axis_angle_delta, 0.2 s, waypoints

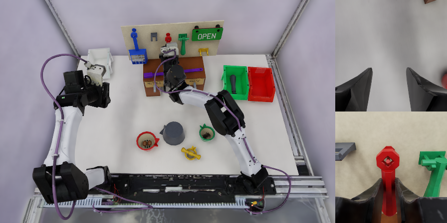R 563 34 259, 95 5 32, 5 -100 0, 18. L 320 311 204, 68 -19 -71, -27 -96 0, 49. Camera -166 14 957, 49 3 -87, 1 -100 -3

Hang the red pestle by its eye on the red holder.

right position: 0.1 0.0 -0.4; rotation: 0.71 0.58 0.40 0.5; gripper: 0.3
left position: 0.0 0.0 0.0; gripper: 4.9
